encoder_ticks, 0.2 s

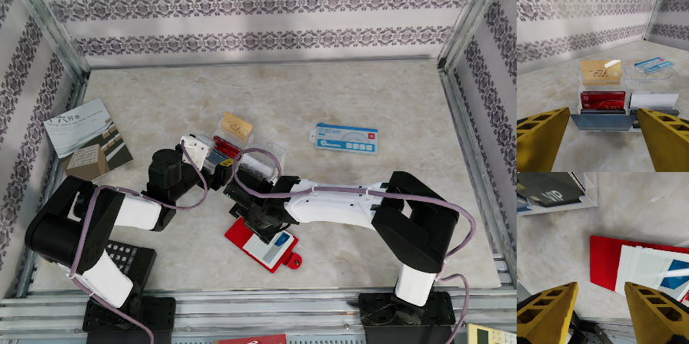R joints 61 102 64 -30 2 97, 199 33 58, 22 29 -93, -56 -75 -36, 60. L joints -22 95 26 49 12 5, 367 122 101, 78 -52 -35, -56 -83 -2, 84. Camera -159 -12 942, 49 2 -87, -1 -100 -4
2740,3214,2774,1703,2073,3153,60,1794,3134,2340,2611,2179,2108,84

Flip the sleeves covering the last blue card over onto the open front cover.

2741,3216,2772,1709,2073,3152,60,1793,3137,2343,2611,2178,2107,80
